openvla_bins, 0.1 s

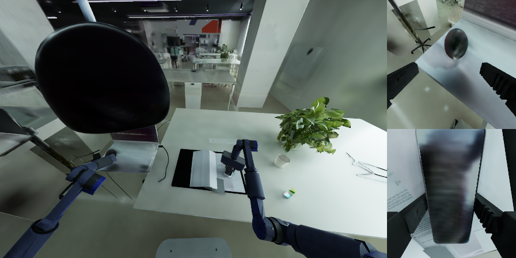R 270 291 799, 5 73 68, 84 33 -42, 50. L -526 192 637, -40 13 91, 84 -34 42, 82. Base. Camera 755, 0 -78 -63

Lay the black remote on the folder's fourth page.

128 127 128 129 128 128 224 128 128 128 128 128 128 255 128 128 128
